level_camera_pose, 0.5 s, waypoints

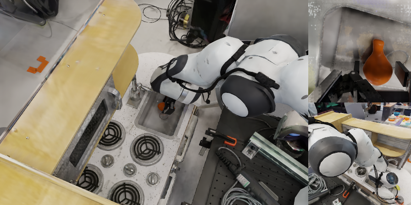R 51 1093 609, -30 95 -4, -11 -7 -99, 59. Camera 1044, 0 87 50, 100 0 0
R513773402470595496489493401059

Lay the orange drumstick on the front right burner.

R513773402470595496490493401020
